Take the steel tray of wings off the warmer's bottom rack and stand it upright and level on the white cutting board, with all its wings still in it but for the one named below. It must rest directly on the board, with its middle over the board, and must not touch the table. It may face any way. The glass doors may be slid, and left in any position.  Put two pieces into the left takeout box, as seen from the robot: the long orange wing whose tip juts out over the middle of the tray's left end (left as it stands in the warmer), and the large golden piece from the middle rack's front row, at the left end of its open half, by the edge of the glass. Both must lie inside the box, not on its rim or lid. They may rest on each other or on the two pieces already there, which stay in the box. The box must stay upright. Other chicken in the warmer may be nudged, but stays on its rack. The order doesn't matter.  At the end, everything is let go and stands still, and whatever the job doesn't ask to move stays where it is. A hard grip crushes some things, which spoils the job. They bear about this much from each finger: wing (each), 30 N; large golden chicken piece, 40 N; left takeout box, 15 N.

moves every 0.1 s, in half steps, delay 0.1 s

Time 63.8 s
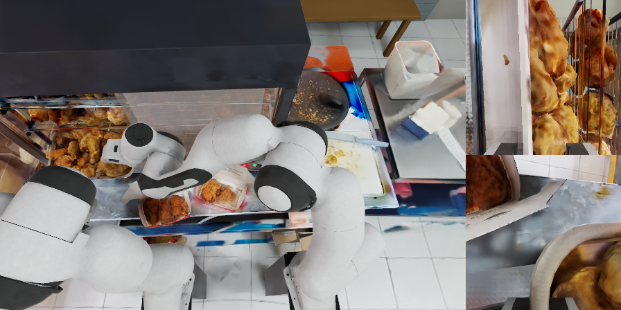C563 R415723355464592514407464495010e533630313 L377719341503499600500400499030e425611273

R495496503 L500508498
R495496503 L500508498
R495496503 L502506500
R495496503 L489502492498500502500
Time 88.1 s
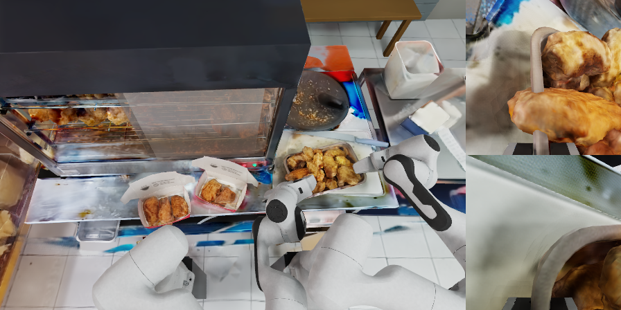C563 R634763366458591504411460477010e650684249 L563761354537570561582445514011e512694222

R504518523505492493490e508492526 L509532494492496490490
R504514523505490493490e508490526 L509530494490496490490
R506510523505490493490 L510526492490496490490
R506506523506492491490 L512522488490498490490
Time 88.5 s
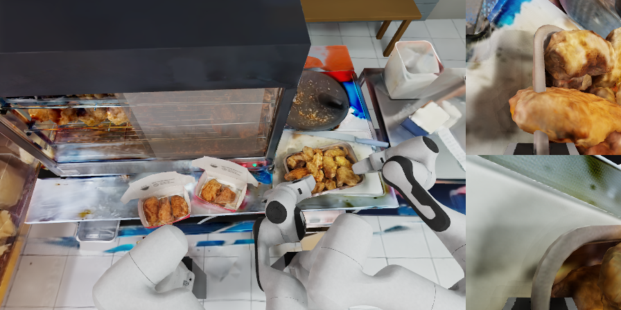C563 R634765366457590505412460476010e650685249 L562763355537569562582445513010e512694223

R508504524506492491491 L513520486490498490490e510474514
R508502524506492491491 L513520486490498490490e510474512
R508502524506492491491 L513520484489498492490
R508502522504492491491 L513520484487496492490
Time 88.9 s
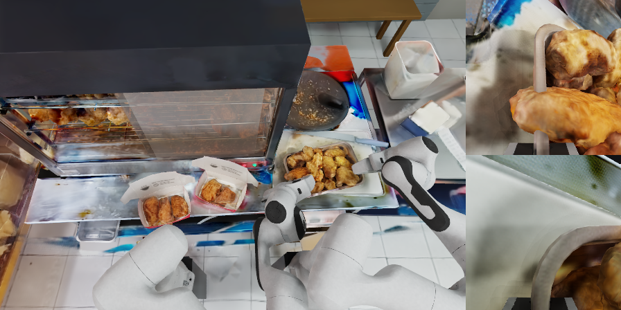C563 R633765366457590505412460476010e650685249 L562763355537569562582445513010e513694223

R508502522504492491491 L513520484487496492490
R508502522504492491491 L513520484487496492490
R508502522504492491491 L513520484487498492490
R508502522504492491491 L513520484487498492490
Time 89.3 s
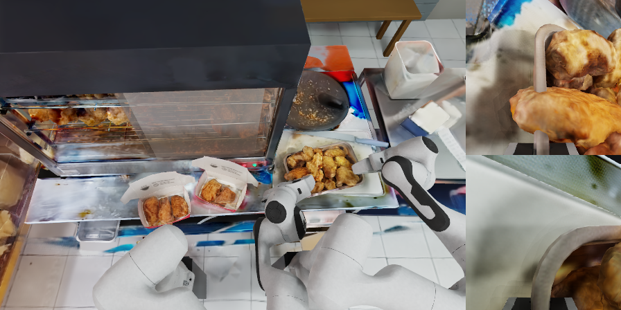C563 R633765366457590505412460476010e650685249 L562763355537569562582445513010e513694223

R508502522504492491491 L513520484487498492490
R508502522504492491519 L513520484487498492514
R508502522504492491519 L513520484487498492514
R506502521504492491517 L513520484487498492514
R493502517503490494500 L522520480486498489500
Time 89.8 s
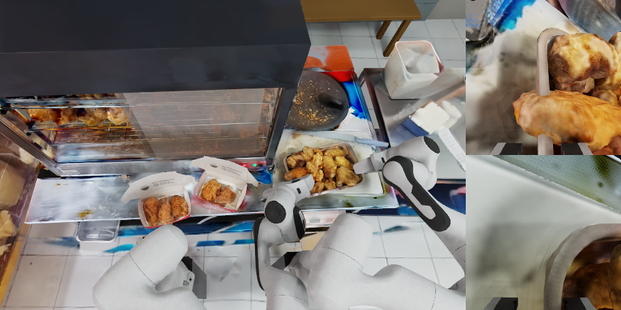C563 R636765367459591506411461477029e650685250 L561763356536569563583445513024e513693223

R483504513501488494500 L526516480488498490500
R486504508501492496500 L526512482490500490500
R490504500 L520508489493500493500
R495504493 L515504495497500495500
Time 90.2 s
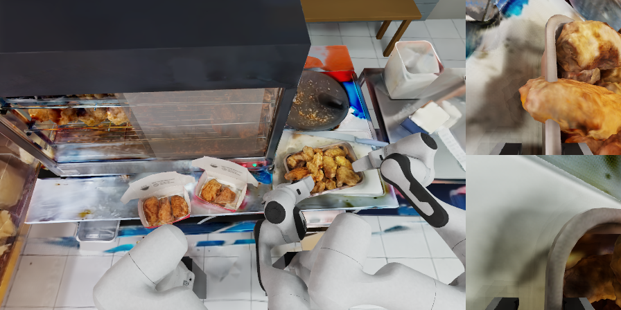C563 R635765370461592506411464473027e651684252 L562765353537571560581443517024e514691224

R498506489 L510502500
R497504491 L506502501
R501490496 L495490495
R506472501 L484480485
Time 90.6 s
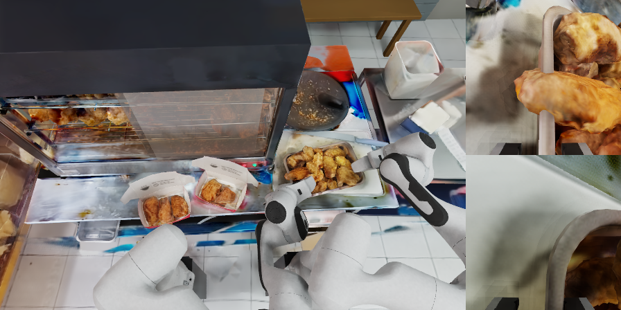C563 R635766369462592505411464472027e651683253 L564765353539571559580442518024e514689225

R513452506 L474464473
R519436509 L462448463
R517424509498502502500 L452428451496504497500
R513422506496504501500 L442416441492508497500
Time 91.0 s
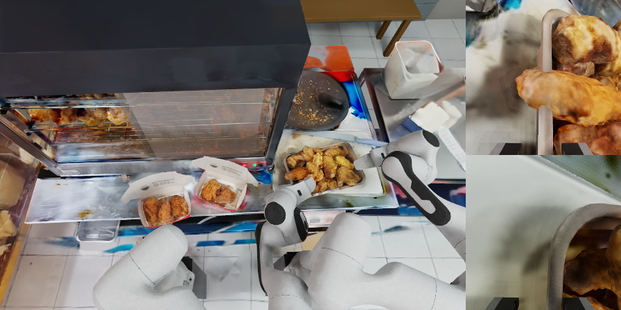C563 R637761371463592507410466472027e650681253 L563763351539571559579442517024e512687223

R491420503491514496513 L434400427479516490500
R471418501487524492513 L428392416468522486500
R440416495481540484508 L416382416462524485500
R416412491478550478500 L406380416460526487500
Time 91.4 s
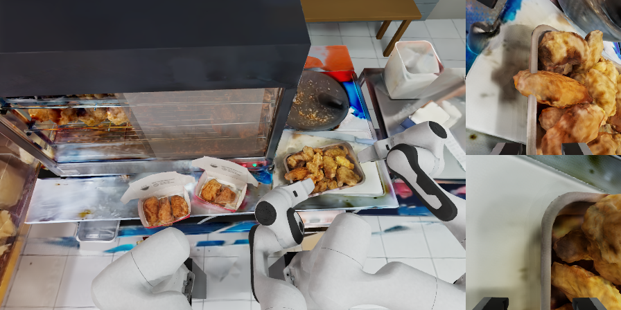C563 R637751374466594509408469478040e650676253 L558749343547571552577438515024e505674216

R404412489476556473500e472400507 L395382428465522494500
R403416486477560467500e467388516 L387386439467520500500
R407426487477562467500 L383390452475516506500
R411436488480564466500 L381392462480514511500
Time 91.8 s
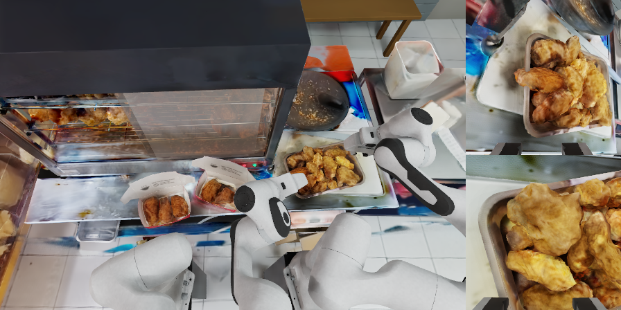C563 R623739375478597506403478504040e647664255 L547728337554575538576437515024e491654212

R413452488481564470500 L381394470483512513500
R415462489483566472500 L383392473485508516500
R413476486486568477500 L385390473487506516500
R413486486489568482500 L387388473489504514500
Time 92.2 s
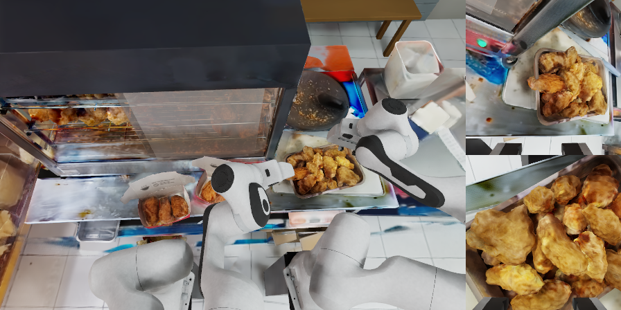C563 R609732373493600502406492534040e643652260 L532710336552580530581443512024e477642210

R412498482490570486500 L385390475491502515500e433534445
R412508480492570490500 L383394475493500517500e451542446
R413518478495572493500 L377402471492498519500
R413528478497572495500 L375410471492498519500
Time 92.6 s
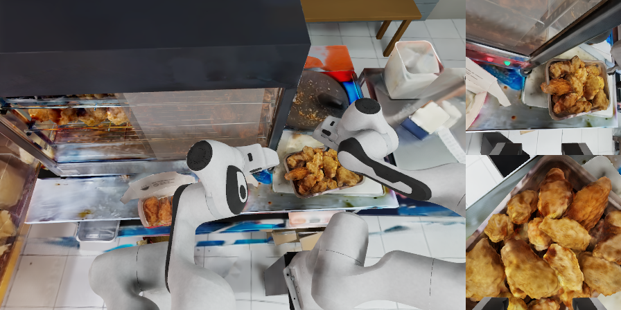C563 R595733371499600499421500561040e638644267 L516693337547585525586450509024e469641207

R413534478499574496500 L371418472492496519500
R413542478498574498500 L368424476492494519500
R416544479498570498500 L364432479492492521500
R422542482498566498500 L361438483492492521500
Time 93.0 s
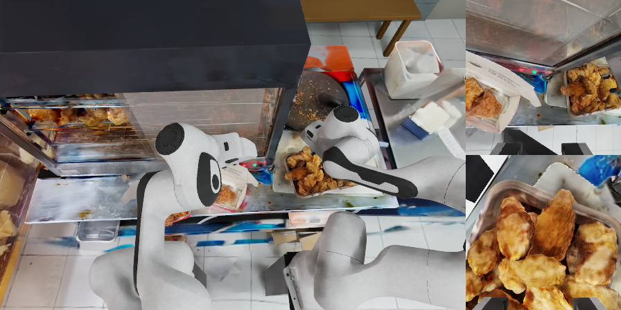C563 R581739368499600499445500584040e634638274 L497680336539589524590458510024e468644205

R439532487501554496500 L357448482494492523500
R455524492501544496500e463466544 L353454483494494523500
R476512498501530496500 L347464482492492523500
R489504502503518496500 L345470480492492523500
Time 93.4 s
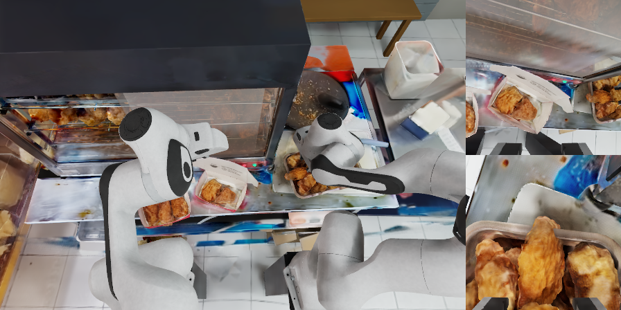C563 R572744365499600498466501594040e630634281 L476672337528593524594468513024e472643207

R497500504502512498500 L343476482490490523500
R497498504502510500500 L342480483490490523500
R496498501500510500500 L342482485490490521500e502464533
R496498501500508500500 L344482486488492520500e497456538
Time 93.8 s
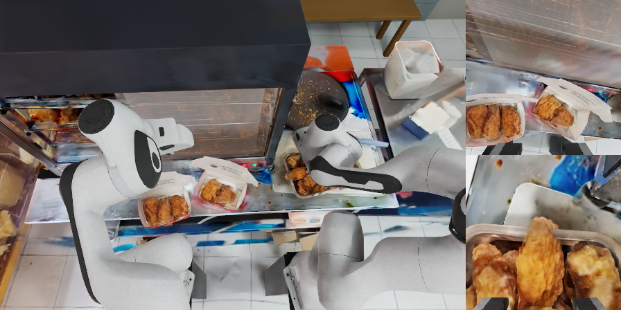C563 R572745365500600499470501595040e628632282 L452667337515596525596480518024e476641211

R496496501500506500500 L346482488488492520500
R496498501 L347480494490492521500
R496498501 L360482497492492519500
R496498501 L374486499493492517500
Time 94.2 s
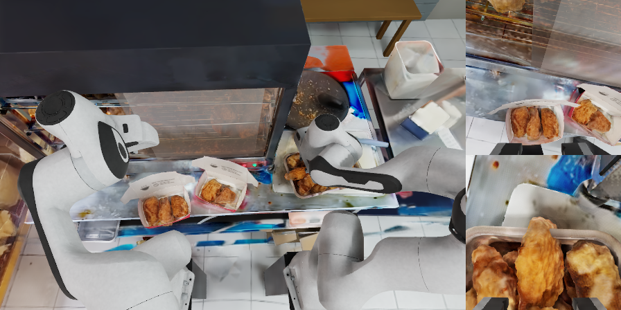C563 R572745365500600499472501596040e628632282 L429664336504597522597491523024e477635217

R496498501 L405490499494494513500
L431494498496494511500
L460498495497496508500
L479500492497498506500
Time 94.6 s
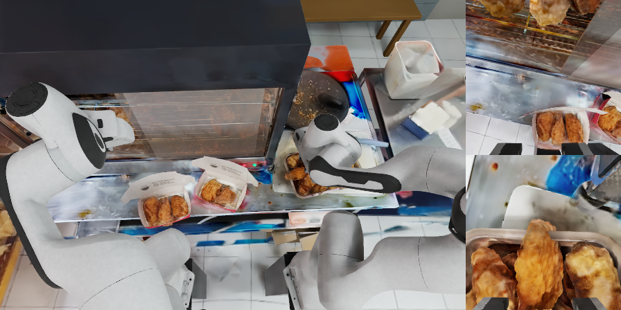C563 R571745365500600499473501596040e628632283 L415662337498598520597497526024e477629224

L490500490
L494500489
L494502489
L494502489
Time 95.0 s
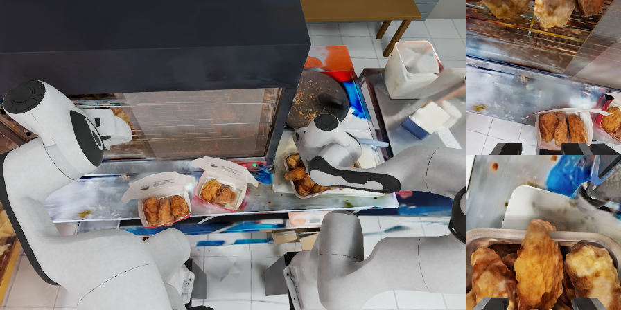C563 R571745365500600499473501596040e628632283 L413662337497598520597498525024e476628225

L496502489
L501502492
L505502495
L507502495
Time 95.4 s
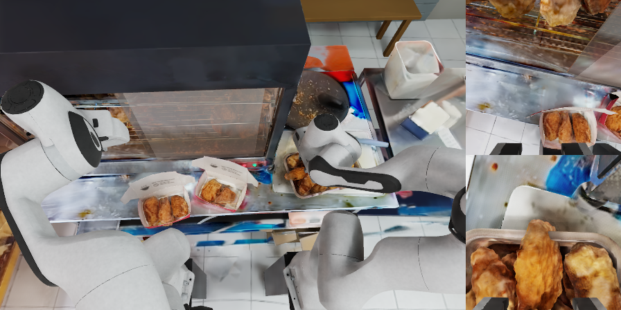C563 R571745365500600499472501596040e628632283 L412662336495598519597499526024e476628225

L509504497
L507504497
L505504497
L503504496
